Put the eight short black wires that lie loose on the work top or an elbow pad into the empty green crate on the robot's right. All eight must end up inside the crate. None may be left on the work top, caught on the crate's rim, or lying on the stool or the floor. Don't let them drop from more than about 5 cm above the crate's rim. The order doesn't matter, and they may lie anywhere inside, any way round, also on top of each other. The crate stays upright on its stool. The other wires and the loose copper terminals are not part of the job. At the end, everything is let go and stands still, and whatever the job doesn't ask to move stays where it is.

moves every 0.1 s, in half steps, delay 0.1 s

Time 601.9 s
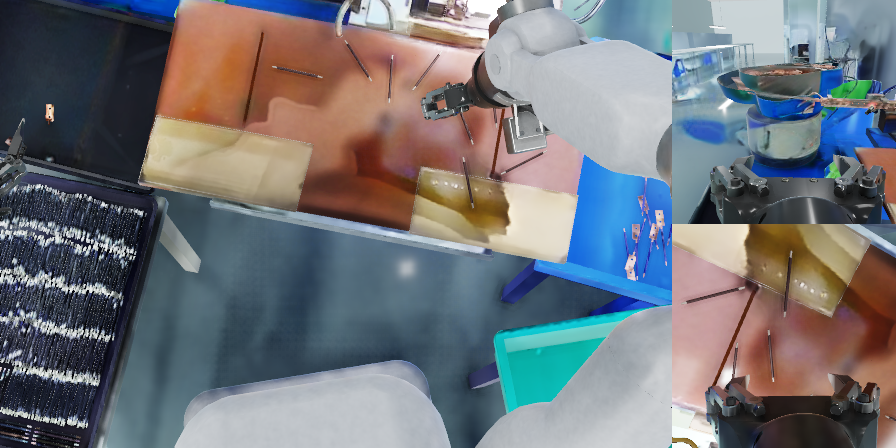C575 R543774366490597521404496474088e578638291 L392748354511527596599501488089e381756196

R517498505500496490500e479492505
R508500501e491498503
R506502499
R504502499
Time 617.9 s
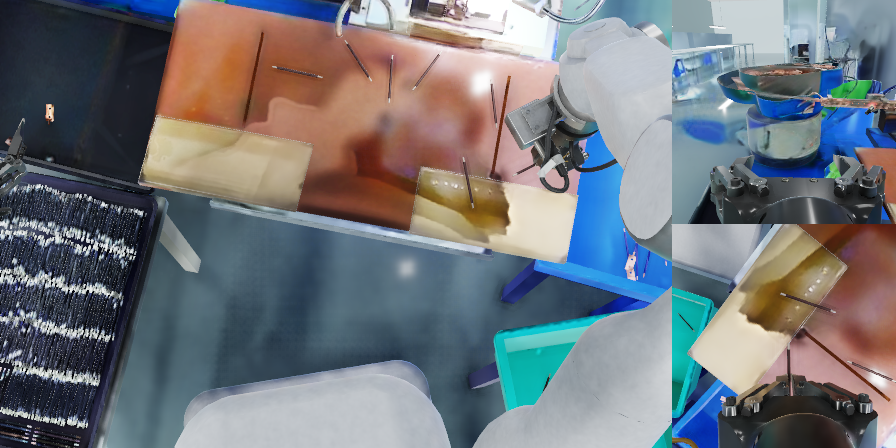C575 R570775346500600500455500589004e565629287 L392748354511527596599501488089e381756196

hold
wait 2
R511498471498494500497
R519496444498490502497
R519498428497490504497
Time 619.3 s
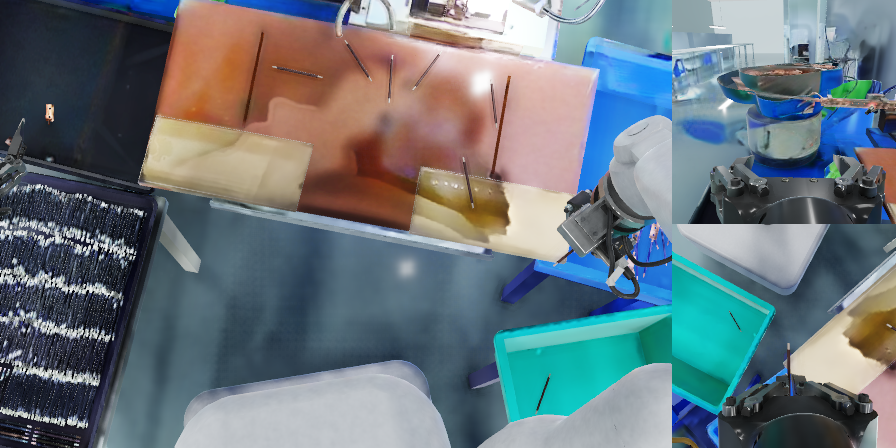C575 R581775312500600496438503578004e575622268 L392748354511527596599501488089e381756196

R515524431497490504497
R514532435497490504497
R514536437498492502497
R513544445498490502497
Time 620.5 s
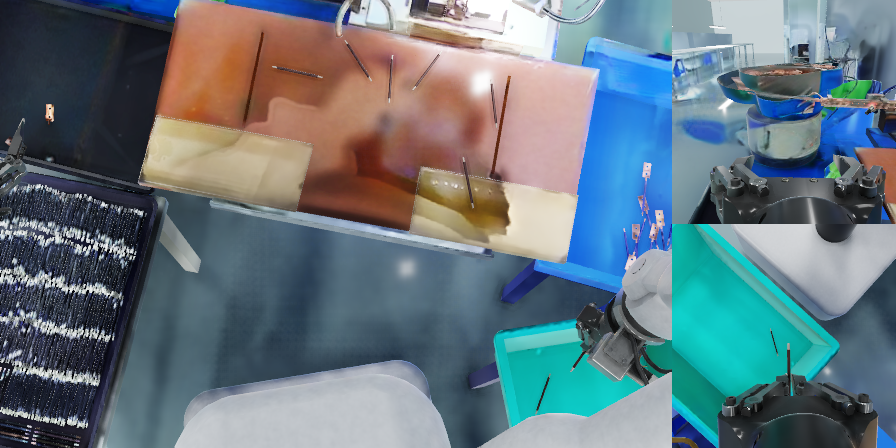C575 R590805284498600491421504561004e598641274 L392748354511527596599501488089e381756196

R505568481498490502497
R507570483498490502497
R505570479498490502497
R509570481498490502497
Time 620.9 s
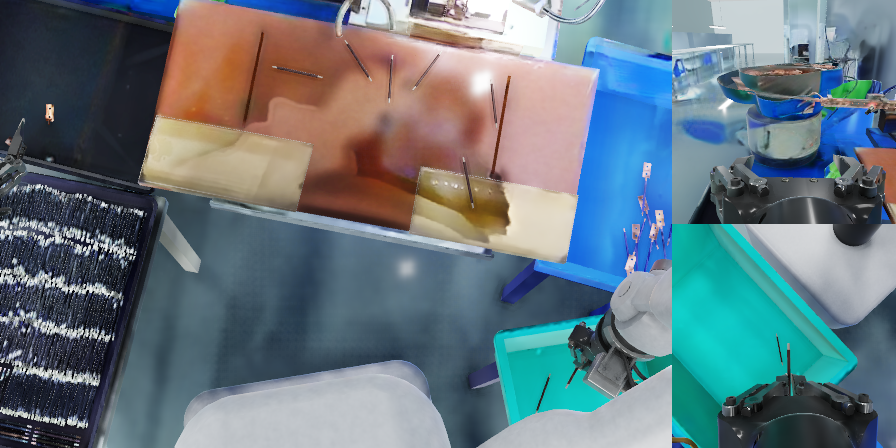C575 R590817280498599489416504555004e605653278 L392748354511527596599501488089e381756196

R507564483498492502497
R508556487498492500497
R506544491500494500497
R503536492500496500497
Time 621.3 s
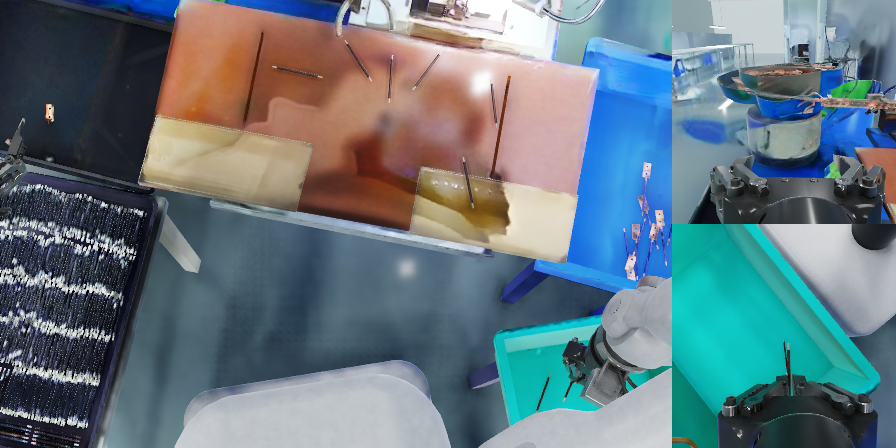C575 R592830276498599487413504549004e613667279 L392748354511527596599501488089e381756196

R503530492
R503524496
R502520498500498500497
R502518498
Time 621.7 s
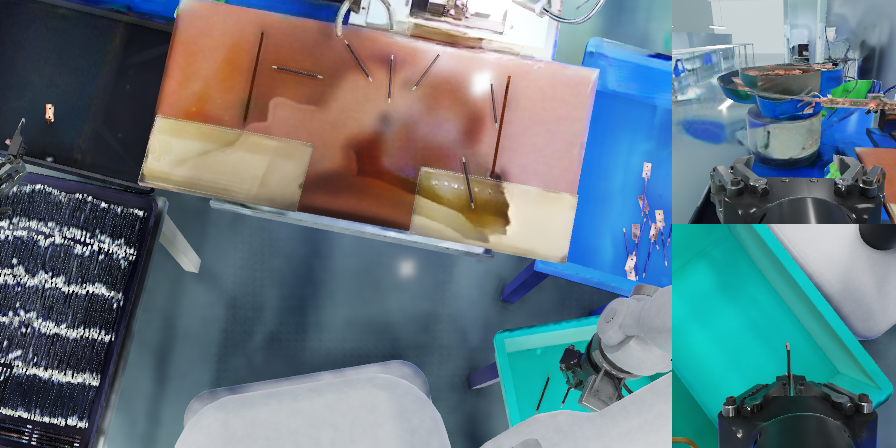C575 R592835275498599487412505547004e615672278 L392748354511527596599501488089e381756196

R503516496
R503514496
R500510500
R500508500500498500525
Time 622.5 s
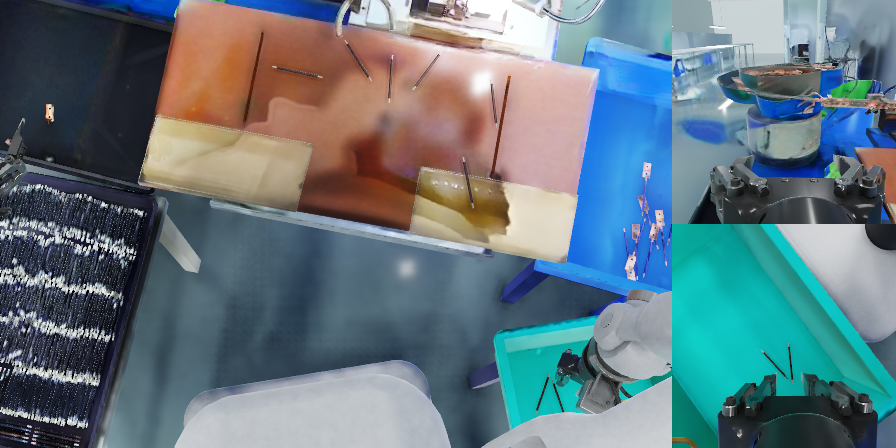C575 R592839274498599486411505546027e617676277 L392748354511527596599501488089e381756196

hold
R494474511502498500500
R486448522
R476416537504490501500
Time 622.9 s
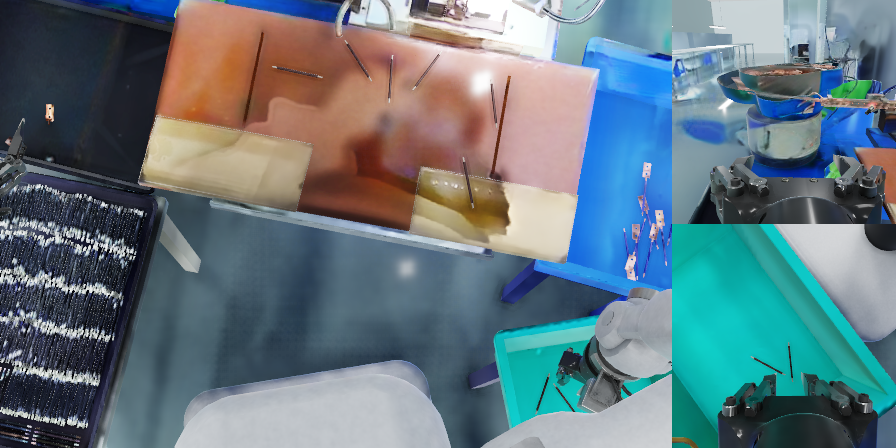C575 R592834276499599487411505546027e613670278 L392748354511527596599501488089e381756196

R472398538506484501500
R469390540508482501500
R468392535508484501500
R467392539508484499500
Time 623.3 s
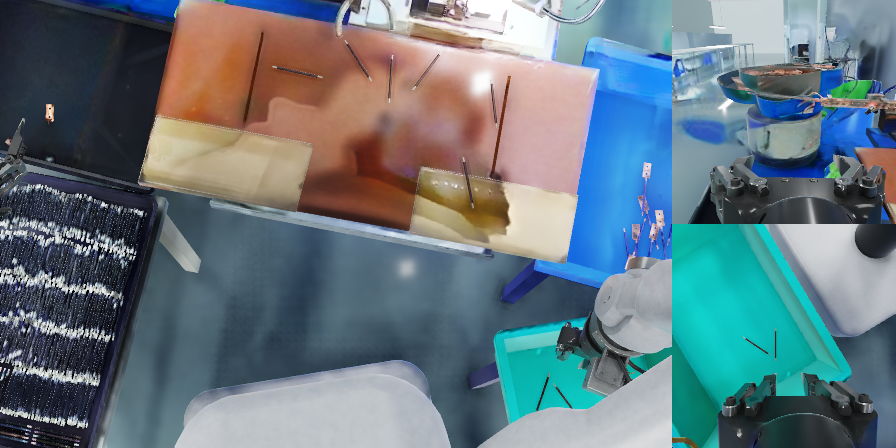C575 R586813285500600492406503534027e601649279 L392748354511527596599501488089e381756196

R467392539508484499500
R467394541510482502500
R469396544510482502500
R465402555508482499500
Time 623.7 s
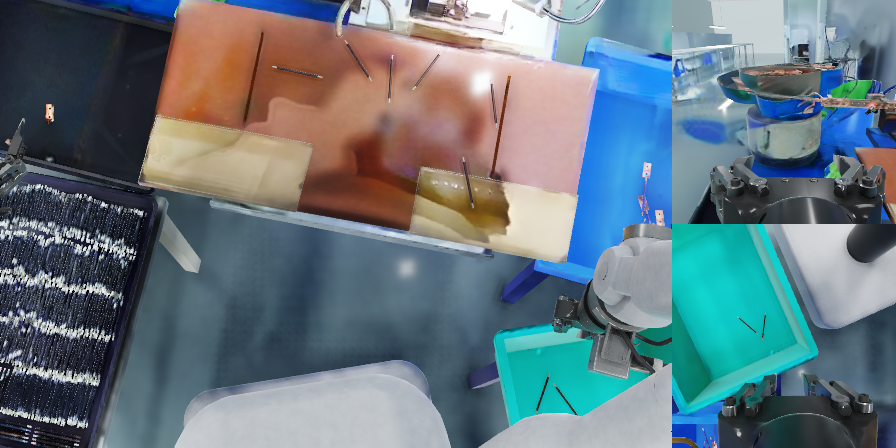C575 R580791293500600497403501522027e586629270 L392748354511527596599501488089e381756196

R457408566508482499500
R457432566510486502500
R462452563508488501500
R465464555506490501500
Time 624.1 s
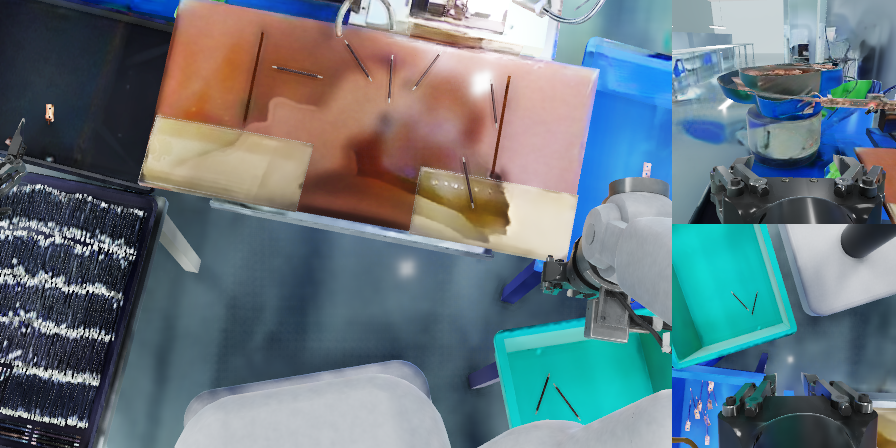C575 R572776305500600502401500512027e576620262 L392748354511527596599501488089e381756196

R464472563506490499500
R459480564506488499500e468496523
R460486562506488499500
R460494560506490501500
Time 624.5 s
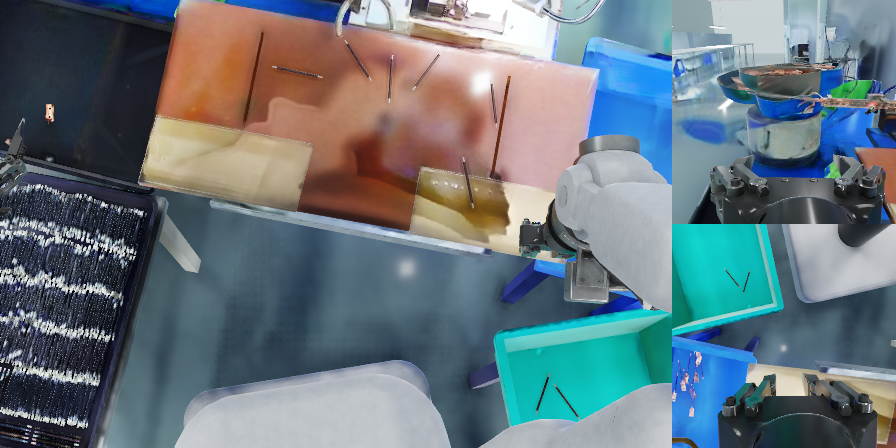C575 R564771317501600507400500504027e571619265 L392748354511527596599501488089e381756196

R460502562504490501500
R462506563504488501500
R462508563506488499500
R462512559506490499500e477514545
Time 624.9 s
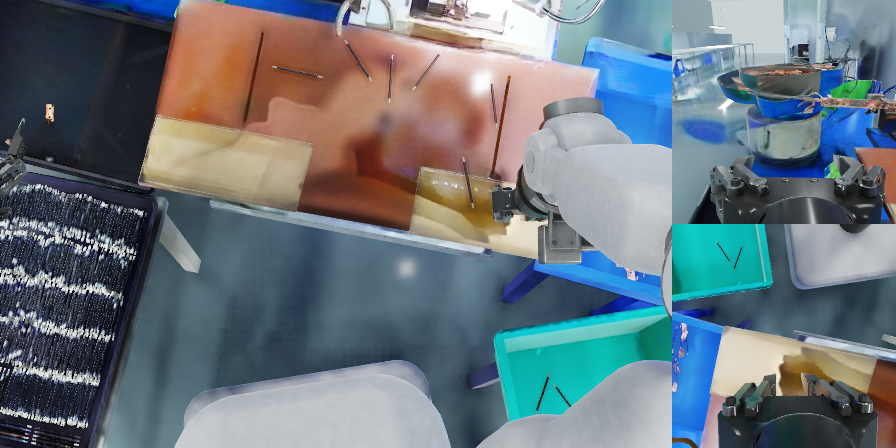C575 R557772329500599510400500497027e568621273 L392748354511527596599501488089e381756196

R465512553504492501500
R473508540502494500500
R479506533502494500500
R480506527502494500500
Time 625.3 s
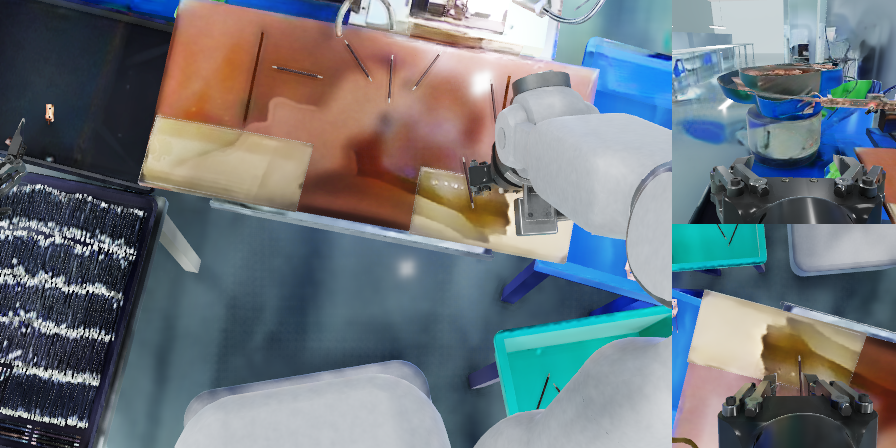C575 R551774338500599512400501492027e565624279 L392748354511527596599501488089e381756196

R484506524
R485504520502496500500
R487504516
R488504514e509508509
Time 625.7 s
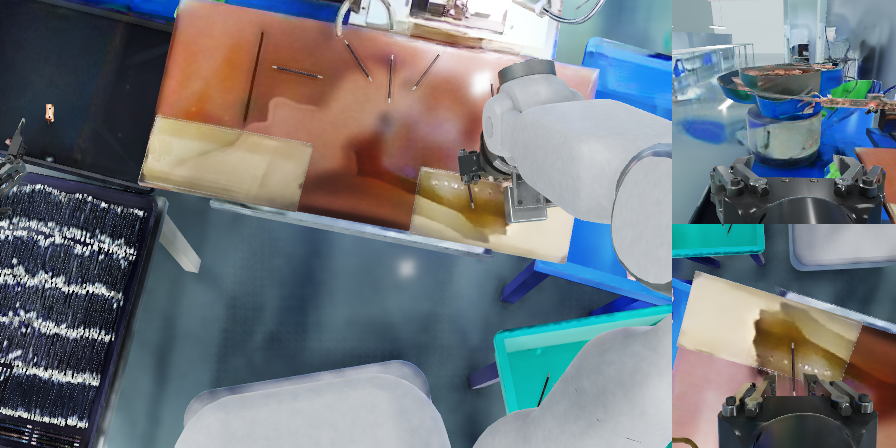C575 R549775341499599513401501489027e564625282 L392748354511527596599501488089e381756196

R490504515502498500500e511508508
R488504512
R490504515502496502500
R492502511
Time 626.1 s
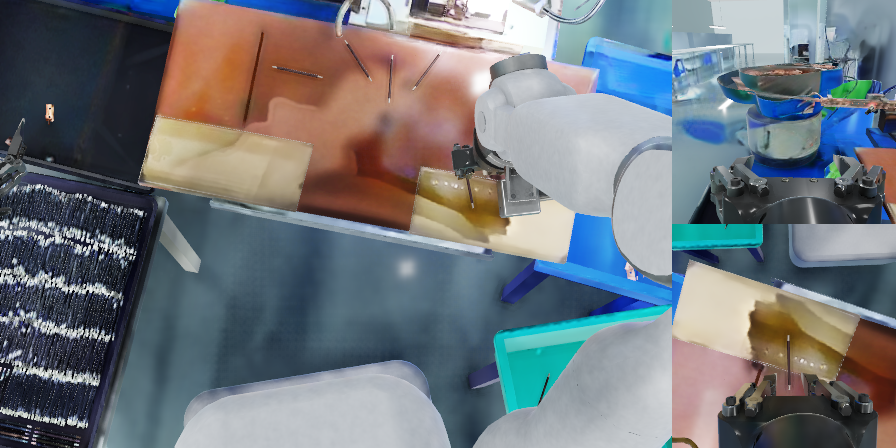C575 R547775344499599514401501487027e564626284 L392748354511527596599501488089e381756196

R495500503
R496500501
hold
hold
R500520486500500500489
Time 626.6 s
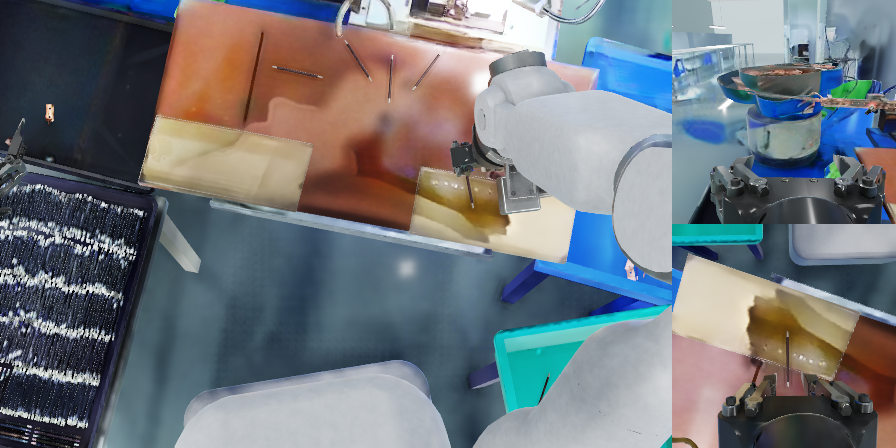C575 R547775344499599514401500487027e565627285 L392748354511527596599501488089e381756196

R503540470500500500489
R505544468498500500492
R504538485
R503524496
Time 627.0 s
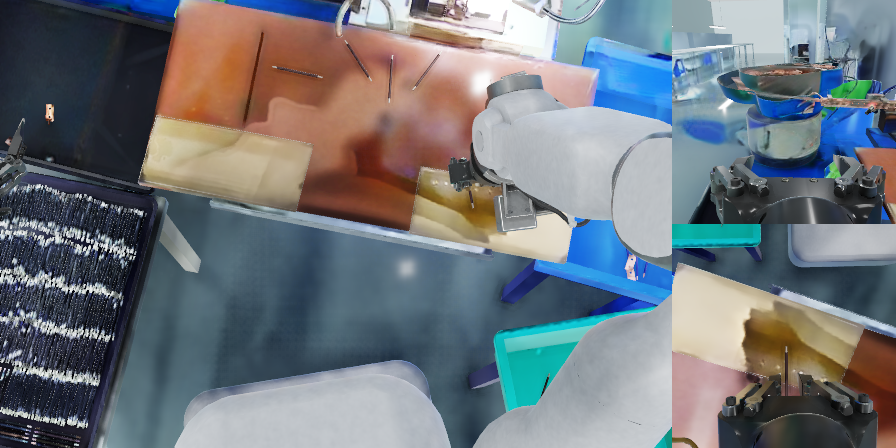C575 R547782341498599515401500487017e565629287 L392748354511527596599501488089e381756196

R502516498
R500506502500500500483
R500502502500500500483
R500502500500500500492
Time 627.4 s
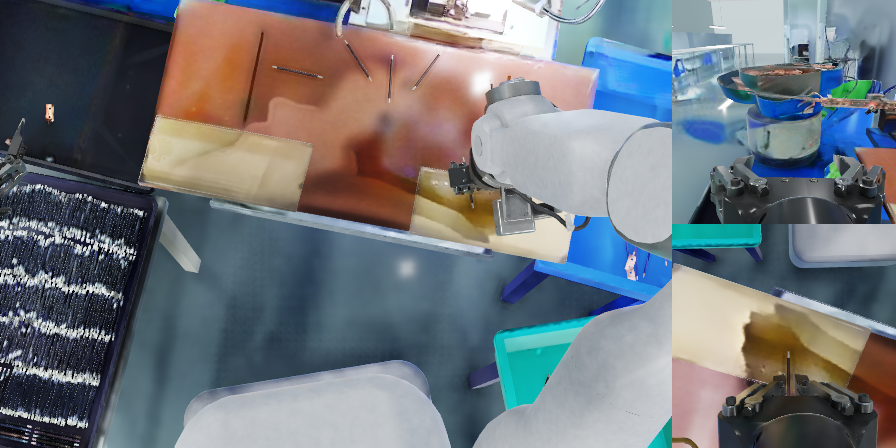C575 R547784341498599514401500487006e565630289 L392748354511527596599501488089e381756196

hold
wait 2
R500488500
R500474500
R513448484
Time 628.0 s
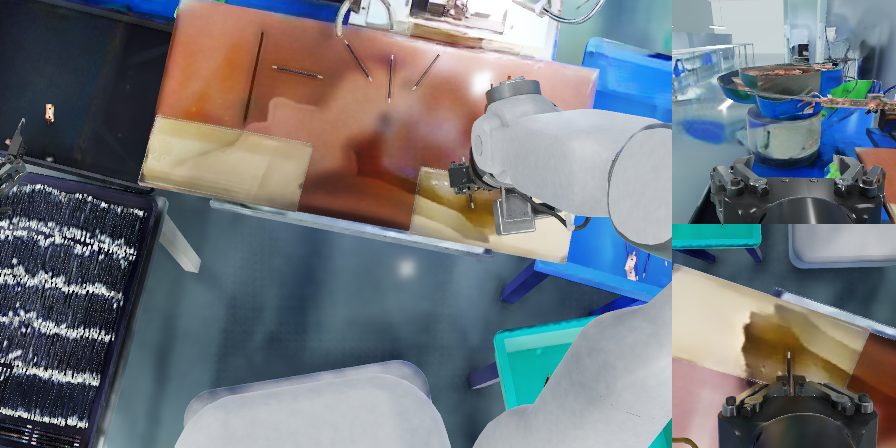C575 R547782341498599514401500487003e566629286 L392748354511527596599501488089e381756196

R526430464
R519454473
R504486488
R501500494
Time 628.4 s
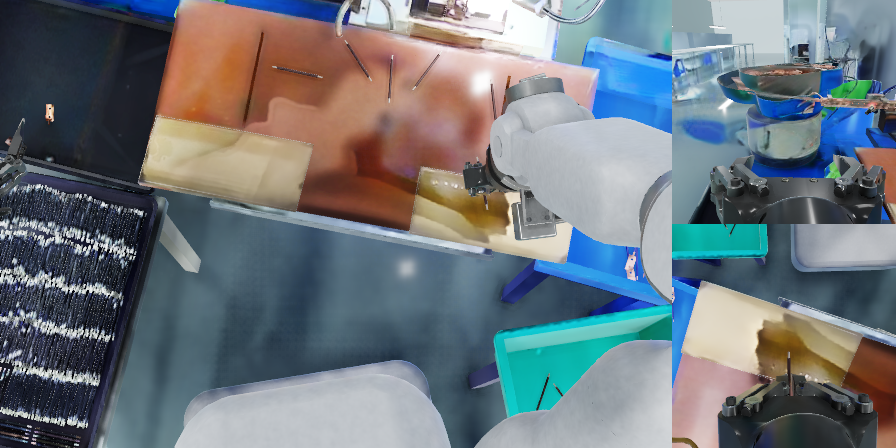C575 R550774337499599515401500487003e568623277 L392748354511527596599501488089e381756196

hold
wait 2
R516498474498502500498
R532498450496504499498
R538500437494506501498
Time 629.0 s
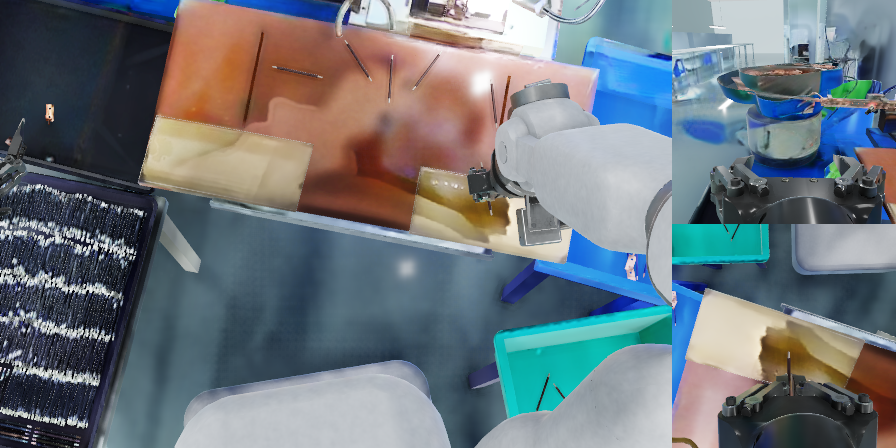C575 R553773332499599513401501488003e569623274 L392748354511527596599501488089e381756196

R539500435494506501498
R538500437494506501498
R538504437494504501498
R540510438494504499498
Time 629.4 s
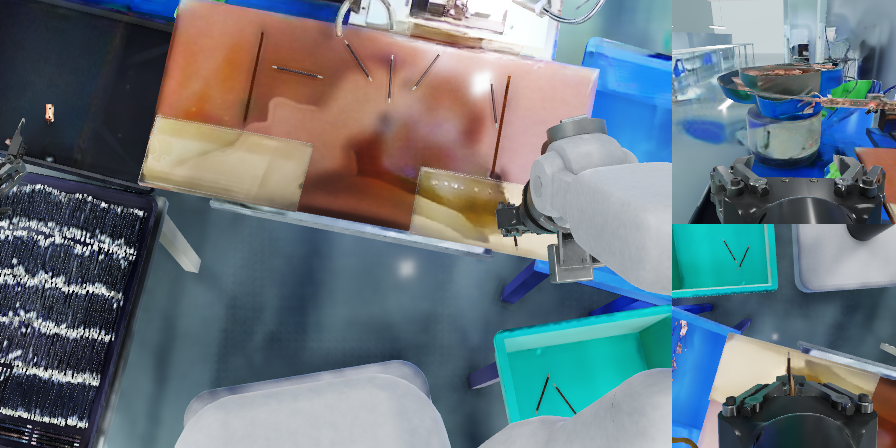C575 R562774319499600509400500492003e574621267 L392748354511527596599501488089e381756196

R538512437494506499498e510496475
R536520441494506501498
R535528443496506501498
R535530445496506501498
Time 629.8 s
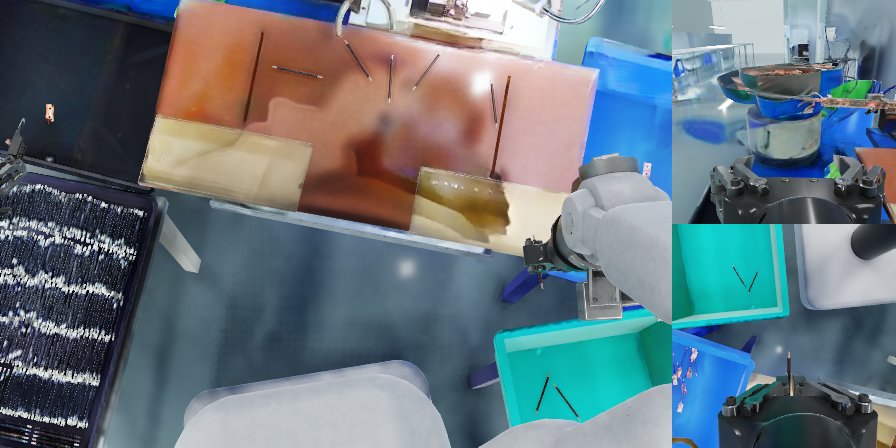C575 R570778307499600506400500495003e578622263 L392748354511527596599501488089e381756196

R531536446494504501498
R530542450494504499498
R530546448494506499498
R528550452494506501498
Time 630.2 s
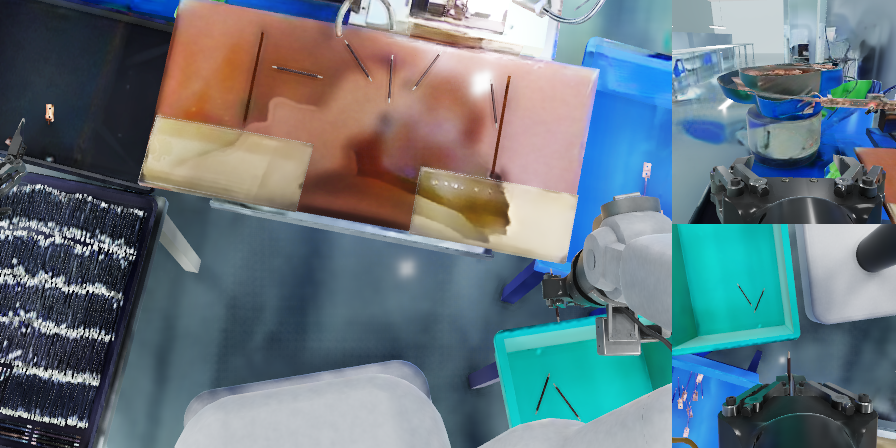C575 R576786297499600502400499498003e584626265 L392748354511527596599501488089e381756196

R527556458494506501498
R528558462494506499498
R526560466494506499498
R523562467494504499498
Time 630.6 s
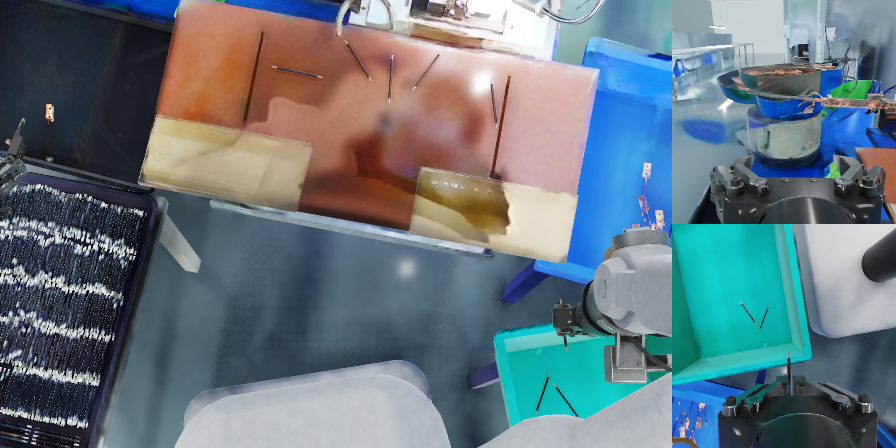C575 R580796290499600499400499502003e590633271 L392748354511527596599501488089e381756196

R523564469494504499498
R523564471494506499498
R520564475494506499498
R520564477494504499498
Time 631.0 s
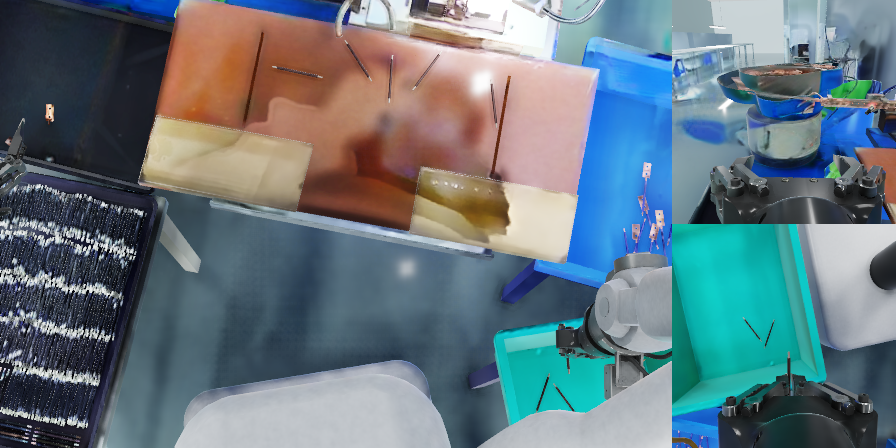C575 R585811283499600494400499506003e600646277 L392748354511527596599501488089e381756196

R520566475496504501498
R522566475496504499498
R524564475494506499498
R520560479496504499498
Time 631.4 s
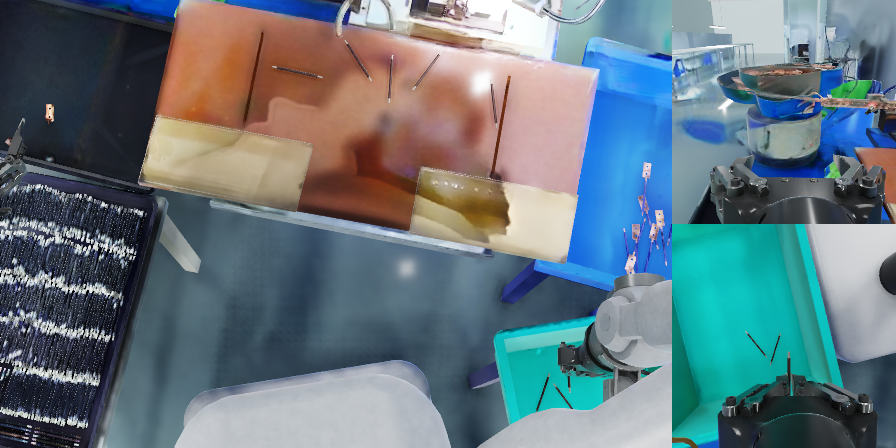C575 R588822278498600490400499508003e608658280 L392748354511527596599501488089e381756196

R521552481496504499498
R515542484
R514534490498502498498
R509526491
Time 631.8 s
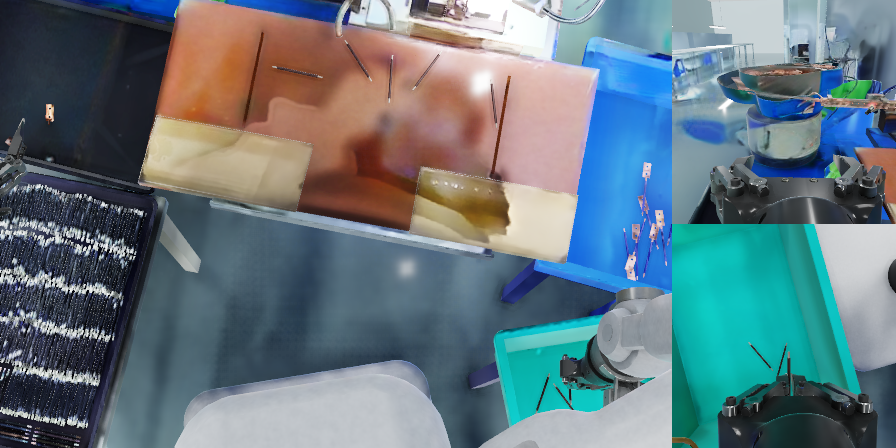C575 R591833274498599488401499511003e614669279 L392748354511527596599501488089e381756196

R507518495498502500498
R509516495
R509516497
R507514495
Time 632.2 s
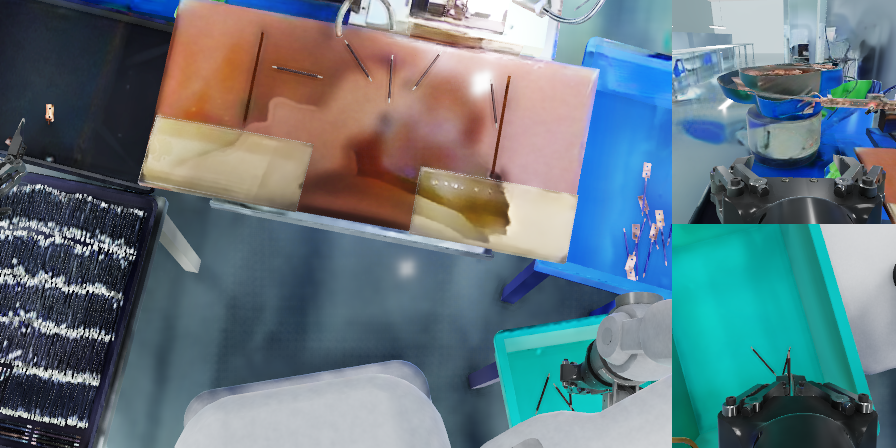C575 R592836273498599487401499512003e616673278 L392748354511527596599501488089e381756196

R505514495e501512504
R505512497
R504510499500500500526
R504508501500500500526
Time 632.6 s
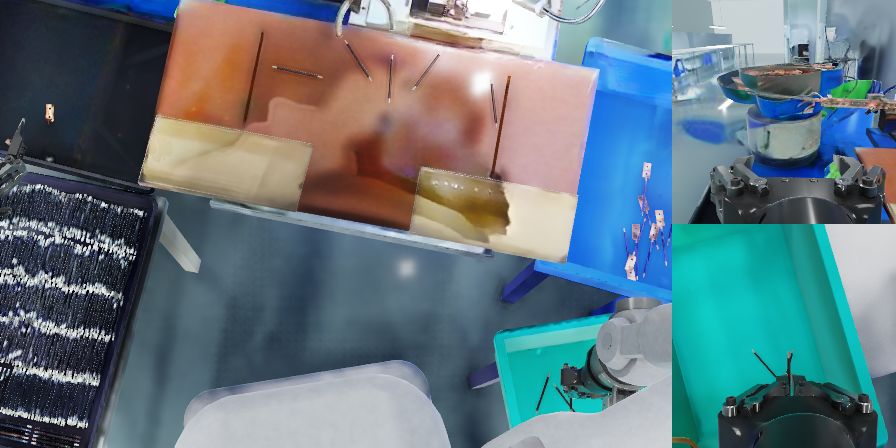C575 R593839271498599487401499512008e617675277 L392748354511527596599501488089e381756196

R504506501500500500520
R502502500500500500505
hold
hold
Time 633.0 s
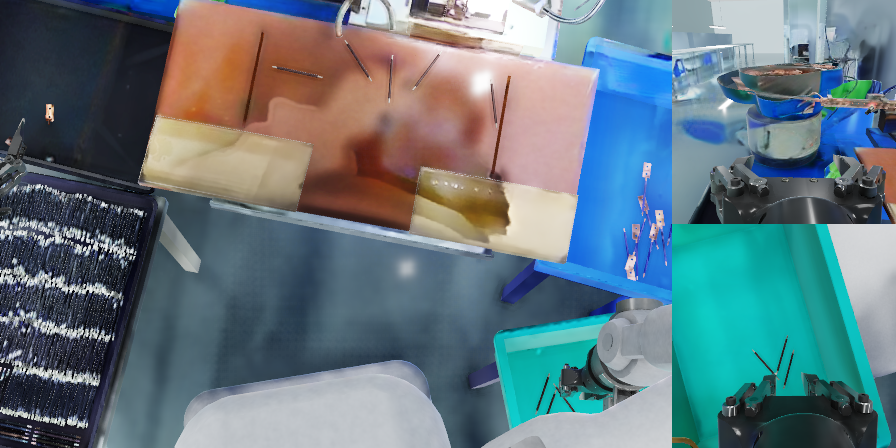C575 R593839271498599487401499512028e616675278 L392748354511527596599501488089e381756196

R498474512
R494448525
R487416543506496499500
R483398544510496500500
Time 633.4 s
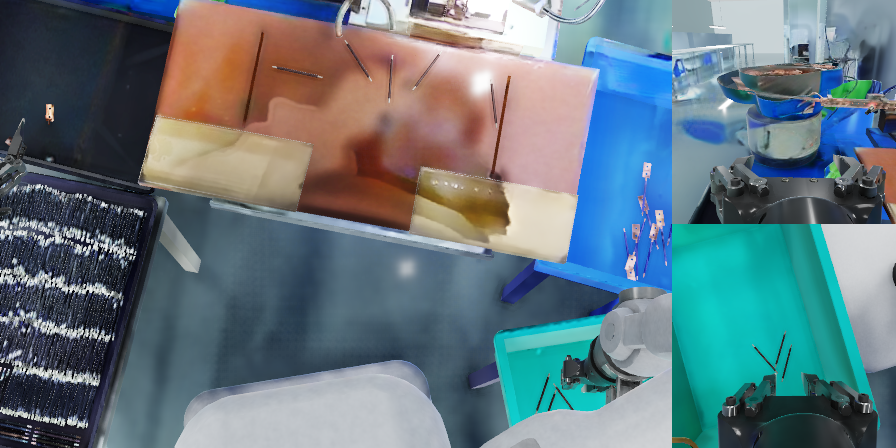C575 R592830276498599488401499511028e611665279 L392748354511527596599501488089e381756196

R480390548512496500500
R481392546512496498500
R480392548512496498500
R481392546512498500500
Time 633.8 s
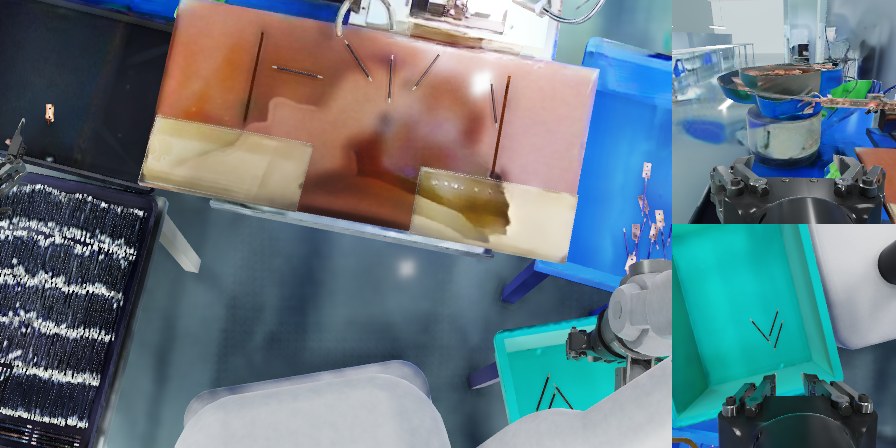C575 R588807286499600497400499508028e597642277 L392748354511527596599501488089e381756196

R482394548512498500500
R482394552512496500500
R478400563512496500500
R479408572512496498500
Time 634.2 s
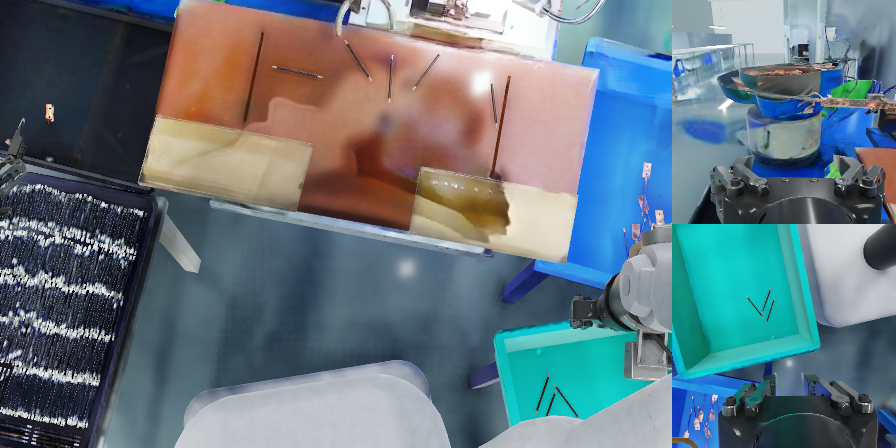C575 R584786297499600504400499506028e583625266 L392748354511527596599501488089e381756196

R472424585514496498500
R471436591514496498500
R474456585510496500500
R478472577508496499500
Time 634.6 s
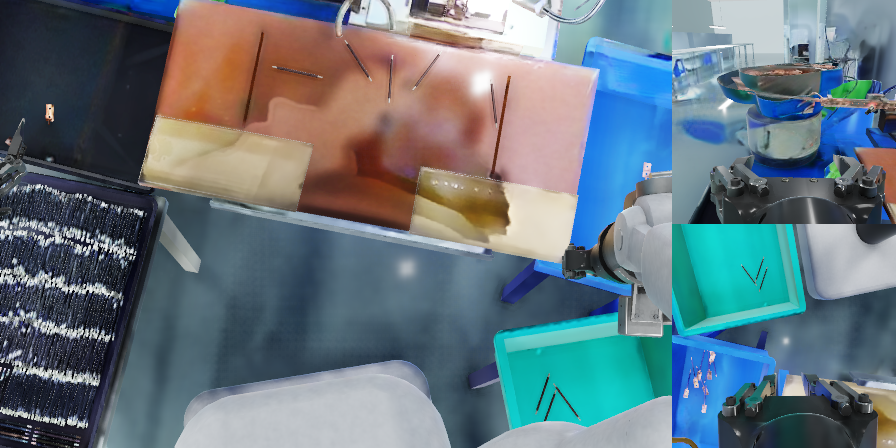C575 R578773313499599513400499503028e575619260 L392748354511527596599501488089e381756196

R479482570508498499500
R479490570508498499500
R479496572508498499500
R479498572508498499500e486510540
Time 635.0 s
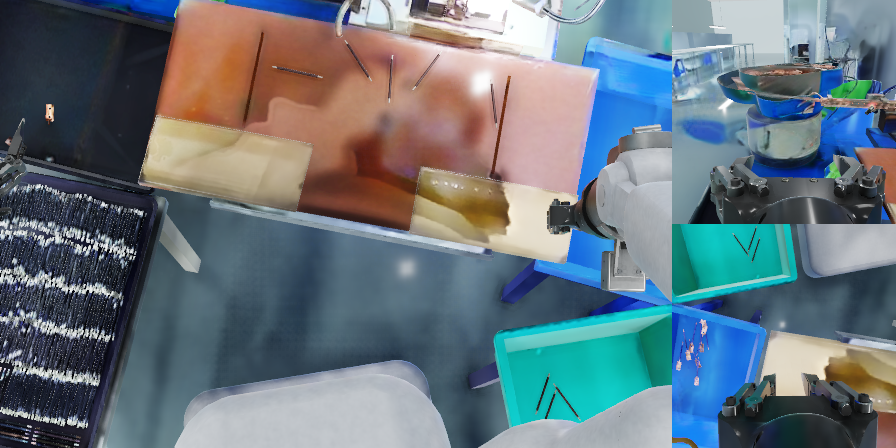C575 R574770327499598518400499502028e573620265 L392748354511527596599501488089e381756196

R479504572508496499500e485512544
R478508573506496499500
R477510571506498499500
R476508573509498497500
